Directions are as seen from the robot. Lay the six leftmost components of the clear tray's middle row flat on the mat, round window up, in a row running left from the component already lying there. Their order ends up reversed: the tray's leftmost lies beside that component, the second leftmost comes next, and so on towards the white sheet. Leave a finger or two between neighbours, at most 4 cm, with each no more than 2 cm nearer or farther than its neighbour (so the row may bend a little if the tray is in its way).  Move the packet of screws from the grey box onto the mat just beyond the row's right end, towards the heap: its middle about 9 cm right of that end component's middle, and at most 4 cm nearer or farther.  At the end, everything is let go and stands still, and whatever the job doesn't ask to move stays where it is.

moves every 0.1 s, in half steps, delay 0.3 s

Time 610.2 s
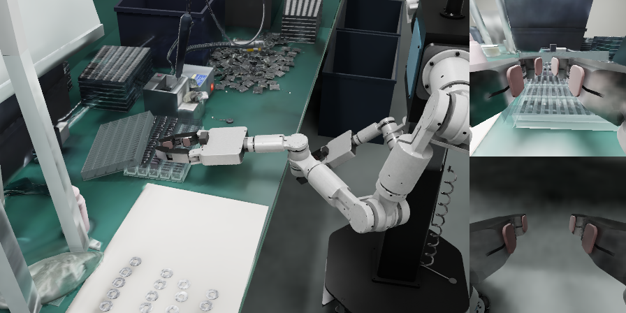C536 R577900771427567515520499598101e710772723 L441775638403517516517502599033e591771550 E500528

hold
L500500500500500500505
L500500500500500500505
hold
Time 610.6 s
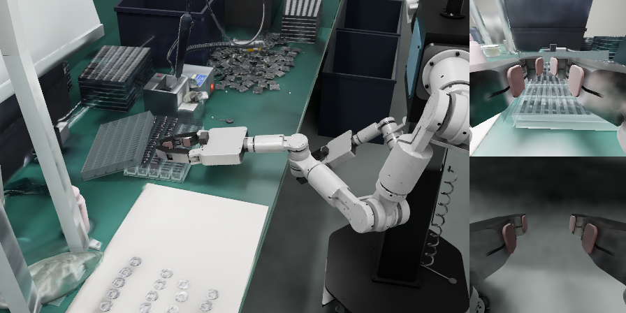C536 R577900771427567515520499598101e710772723 L441775637403517516517503599031e591771550 E500528

hold
hold
L500500500500500500505
hold
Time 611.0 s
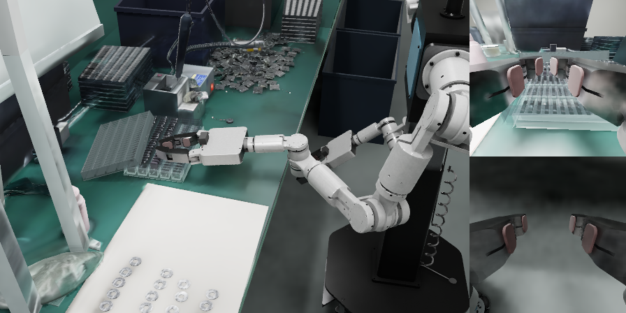C536 R577900771427567515520499598101e710772723 L441775637403517516517503599025e591771550 E500528

hold
hold
hold
hold
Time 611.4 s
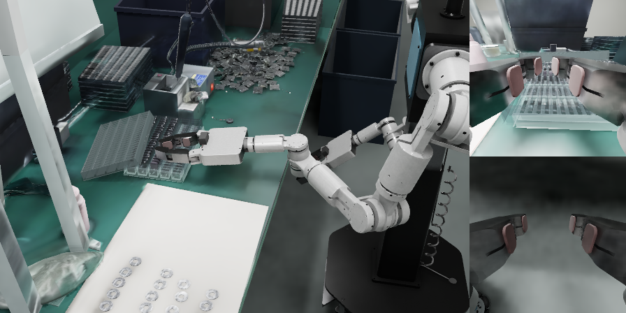C536 R577900771427567515520499598101e710772723 L441775637403517516517503599030e591771550 E500528

L500500500500500500505
hold
hold
hold
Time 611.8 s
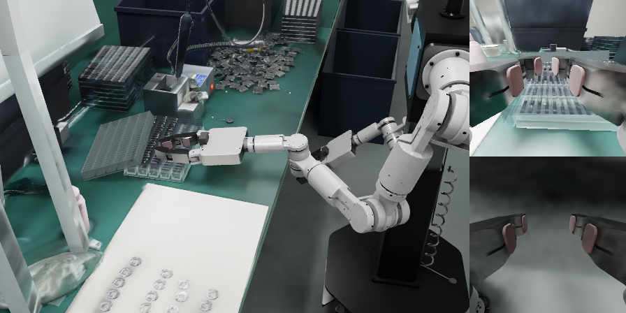C536 R577900771427567515520499598101e710772723 L441775637403517516517503599032e591771550 E500528

L500500500500500500506
L500500500500500500505
hold
hold
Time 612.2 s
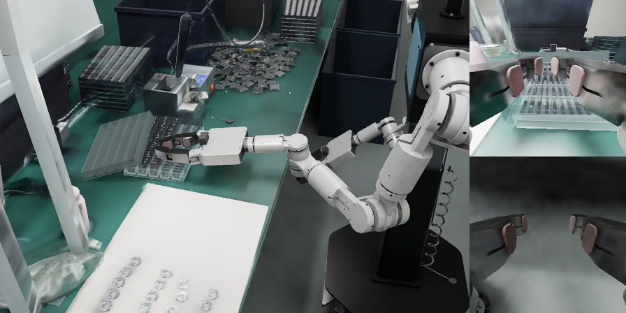C536 R577900771427567515520499598101e710772723 L441775637403517516517503599033e591771550 E500528

hold
L500500500500500500505
L500500500500500500505
hold
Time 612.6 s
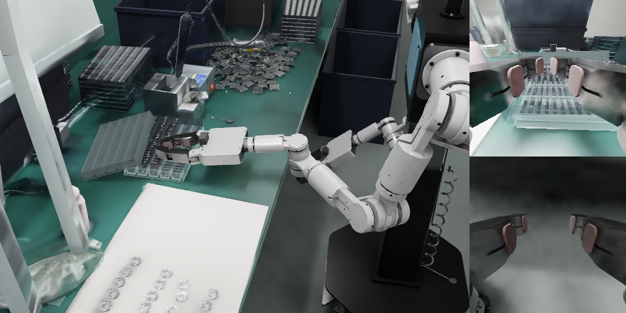C536 R577900771427567515520499598101e710772723 L441775637403517516517503599030e591771550 E500528

hold
hold
L500500500500500500506
hold
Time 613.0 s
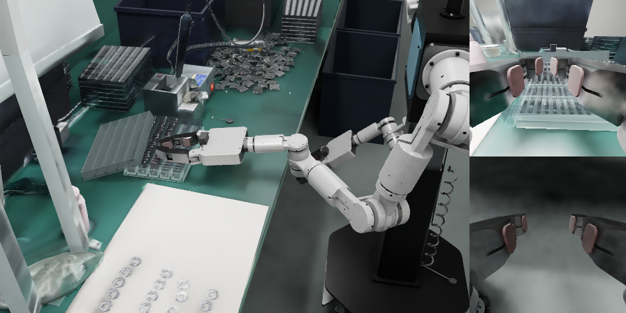C536 R577900771427567515520499598101e710772723 L441775637403517516517503599024e591771550 E500528

hold
hold
hold
L500500500500500500505
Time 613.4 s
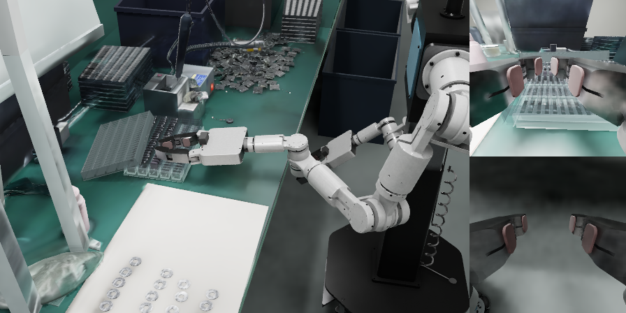C536 R577900771427567515520499598101e710772723 L441775637403517516517503599025e591771550 E500528

hold
hold
hold
hold
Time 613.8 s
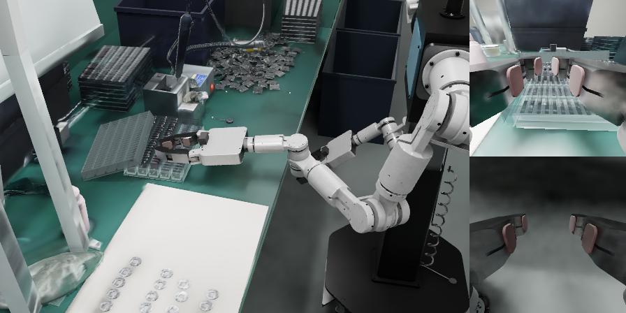C536 R577900771427567515520499598101e710772723 L441775637403517516517503599028e591771550 E500528

L500498500500500500505
L500500500500500500505
hold
hold
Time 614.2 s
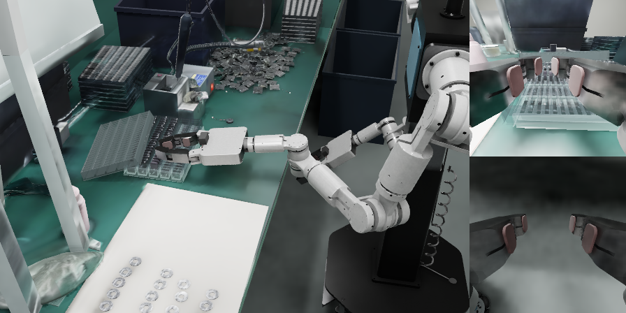C536 R577900771427567515520499598101e710772723 L441775637403517516517503599032e591771550 E500528

hold
L500498500500500500505
L500500500500500500505
hold
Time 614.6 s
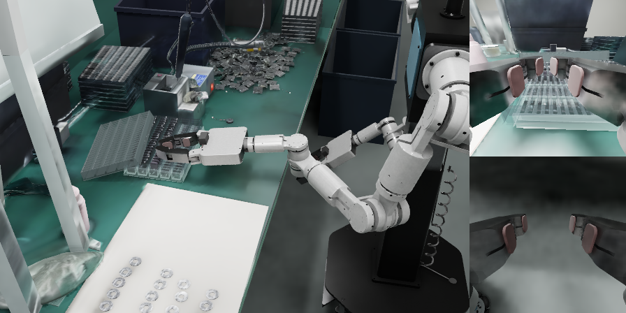C536 R577900771427567515520499598101e710772723 L441775637403517516517503599030e591771550 E500528

L498498500
L496498499
L494498499
L494498499500500500505
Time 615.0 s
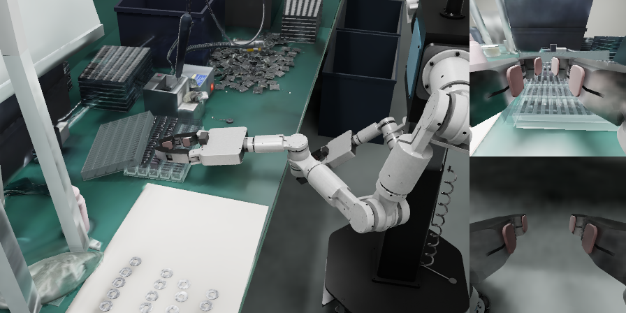C536 R577900771427567515520499598101e710772723 L441775637403517516517503599026e591771550 E500528

L496500499
L496500499
L496500499
L495500497
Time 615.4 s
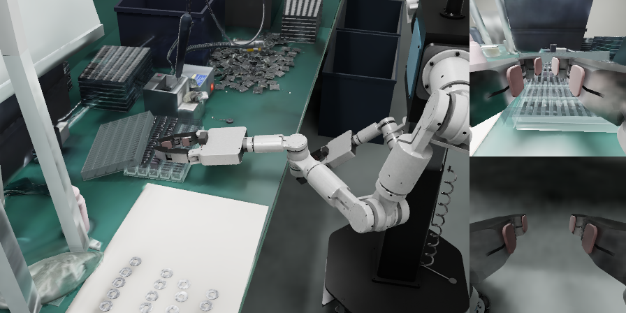C536 R577900771427567515520499598101e710772723 L440775637403517516517503598032e591771550 E500528

L496500499500500500505
L498500500500500500505
hold
hold
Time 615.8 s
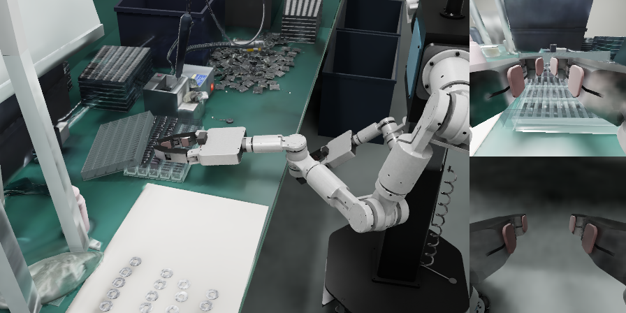C536 R577900771427567515520499598101e710772723 L440775637403517517517503598031e590771550 E500528

hold
hold
hold
L500500500500500500505
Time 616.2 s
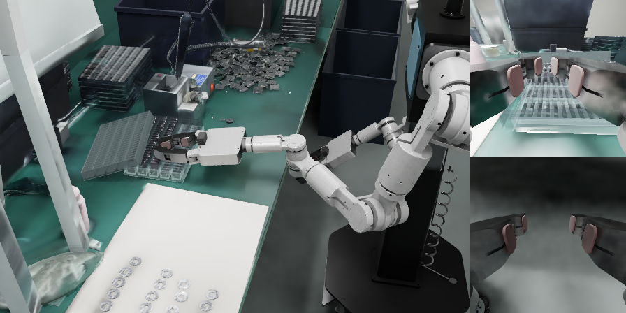C536 R577900771427567515520499598101e710772723 L439775637403517517517503598025e590771550 E500528

hold
hold
hold
L500500500500500500506
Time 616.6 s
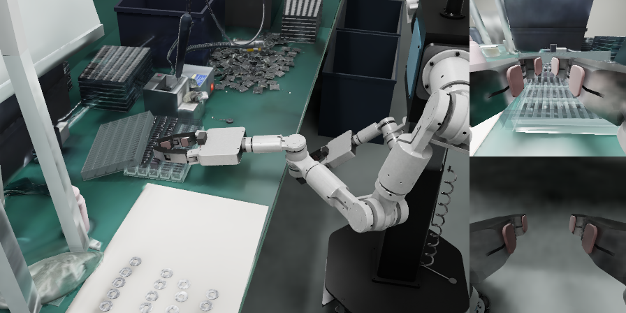C536 R577900771427567515520499598101e710772723 L439775637403517517517503598025e590771550 E500528

hold
hold
hold
hold
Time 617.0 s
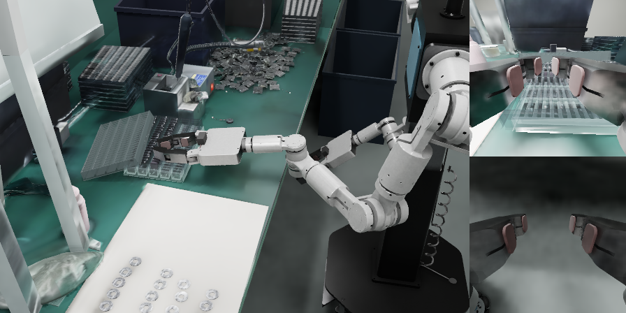C536 R577900771427567515520499598101e710772723 L439775637403517517517503598032e590771550 E500528

L500500500500500500505
L500500500500500500505
hold
hold
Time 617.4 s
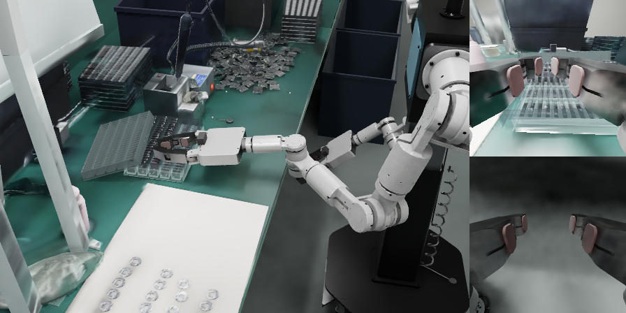C536 R577900771427567515520499598101e710772723 L439775637403517517517503598033e590771550 E500528

hold
L500500500500500500505
L500500500500500500505
hold
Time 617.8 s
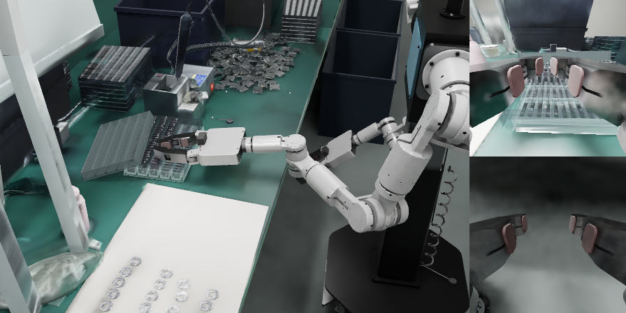C536 R577900771427567515520499598101e710772723 L439775637403517517517503598027e590771550 E500528

hold
hold
L500500500500500500505
L500500500500500500505
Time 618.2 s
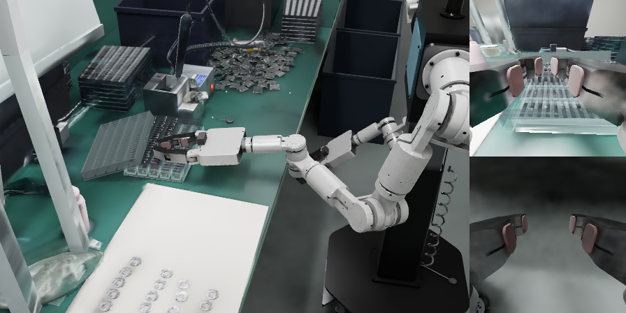C536 R577900771427567515520499598101e710772723 L439775637403517517517503598025e590771550 E500528

hold
hold
hold
hold
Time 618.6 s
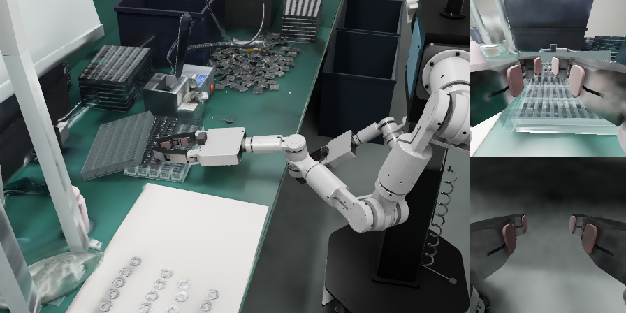C536 R577900771427567515520499598101e710772723 L439776637403517517517503598032e590771550 E500528

L500498500500500500505
L500498500500500500505
hold
hold
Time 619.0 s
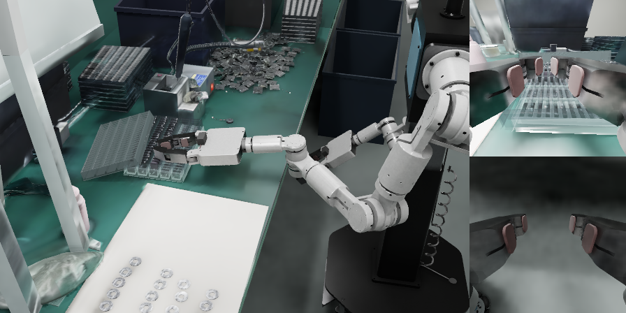C536 R577900771427567515520499598101e710772723 L439775637403517517517503598033e590770550 E500528

hold
L500500500500500500505
L500500500500500500505
hold
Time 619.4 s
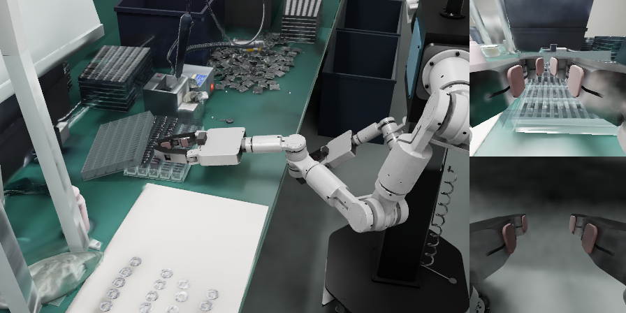C536 R577900771427567515520499598101e710772723 L439775637403517517517503598030e590770550 E500528

hold
hold
hold
L500500500500500500506
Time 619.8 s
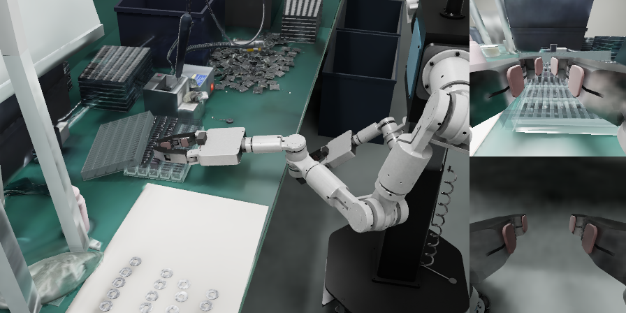C536 R577900771427567515520499598101e710772723 L439775637403517516517503598025e590770550 E500528

hold
hold
hold
hold
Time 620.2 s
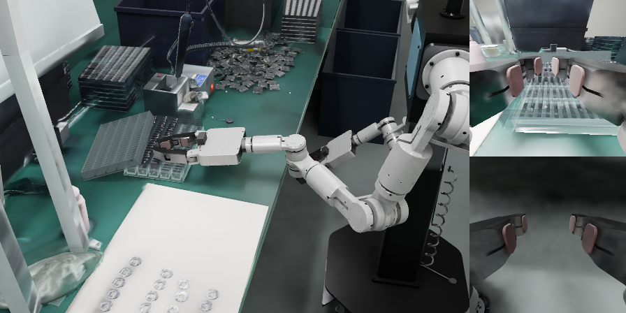C536 R577900771427567515520499598101e710772723 L439775637403517516517503598031e590770550 E500528

L500500500500500500505
L500500500500500500505
hold
hold
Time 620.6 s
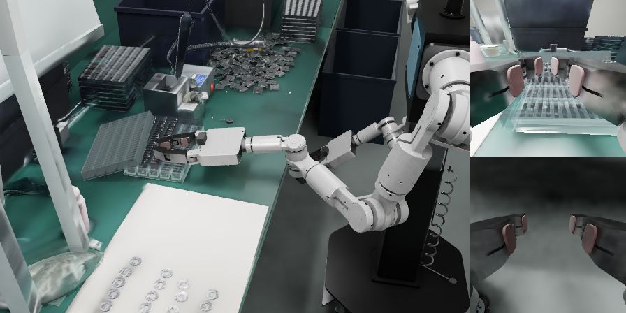C536 R577900771427567515520499598101e710772723 L439775637403517516517503598033e590770550 E500528

hold
L500500500500500500506
hold
hold
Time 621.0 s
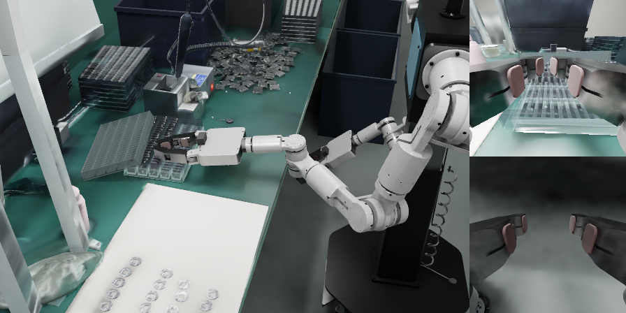C536 R577900771427567515520499598101e710772723 L439775637403517516517503598032e590770550 E500528

hold
L500500500500500500505
L500500500500500500505
hold
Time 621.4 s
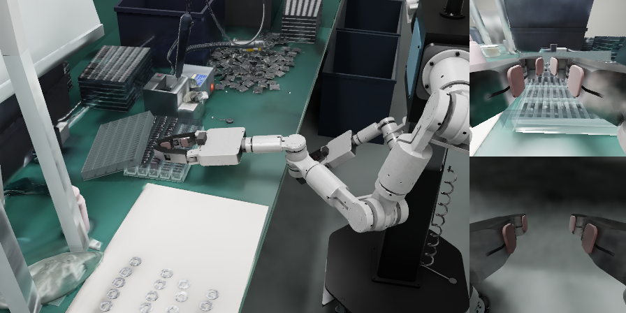C536 R577900771427567515520499598101e710772723 L439775637403517516517503598030e590770550 E500528

hold
L498498498
L495498497500500500505
L495500497
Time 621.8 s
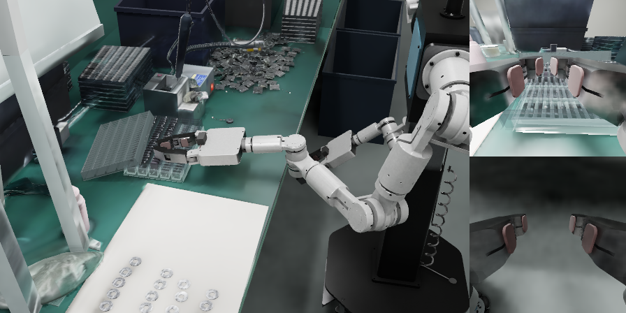C536 R577900771427567515520499598101e710772723 L439775637403517516517503598025e590770550 E500528

L496502499
L496504499
hold
L498502500500500500505
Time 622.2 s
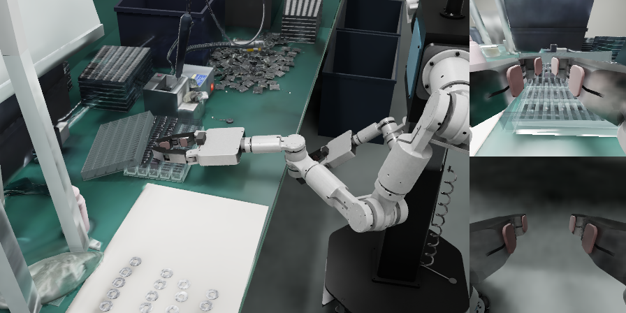C536 R577900771427567515520499598101e710772723 L439776637403517517517503598025e590770550 E500528

L498504500
L498506500
hold
L498502500500500500506
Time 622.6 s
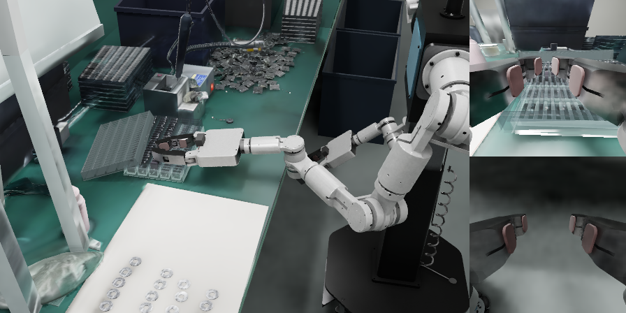C536 R577900771427567515520499598101e710772723 L438777637403517517517502598028e590770550 E500528

L498504500500500500505
L498504500
L500504500
L500504500
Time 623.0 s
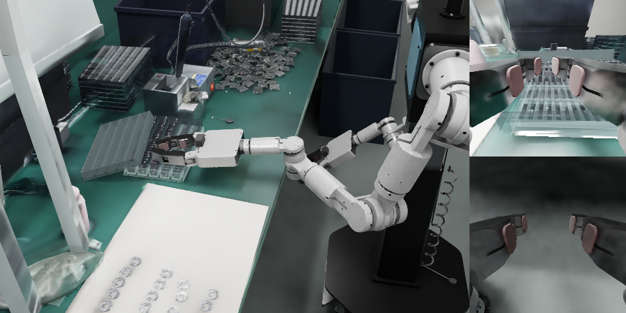C536 R577900771427567515520499598101e710772723 L438777637403516517517503598031e589770550 E500528

hold
L500502500500500500505
hold
hold
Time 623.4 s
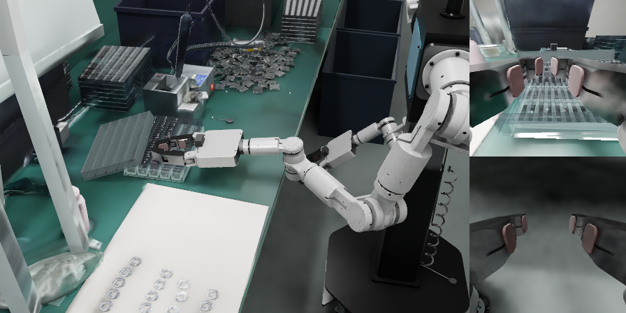C536 R577900771427567515520499598101e710772723 L437777637403516517517503598032e589770550 E500528

hold
hold
hold
L500500500500500500505
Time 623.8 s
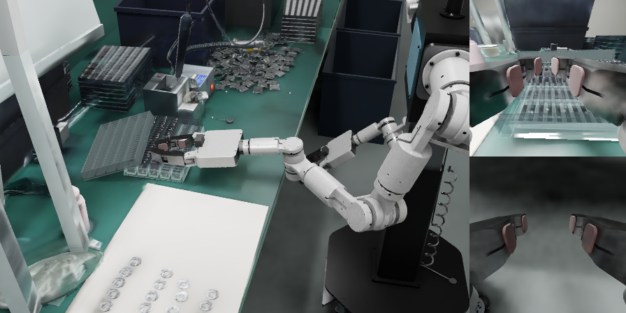C536 R577900771427567515520499598101e710772723 L437777637403516516517503598028e589770550 E500528

hold
hold
hold
hold
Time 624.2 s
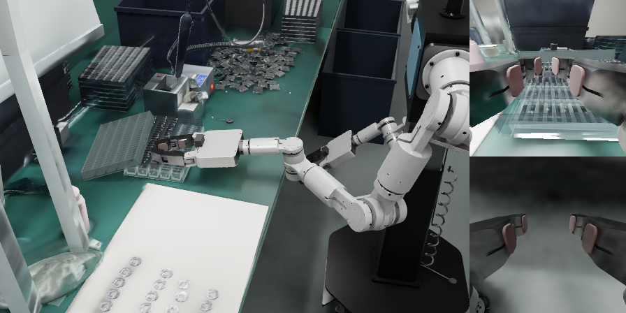C536 R577900771427567515520499598101e710772723 L437777637403516516517503598032e589770550 E500528

hold
L500500498500500500505
L500500500500500500505
hold
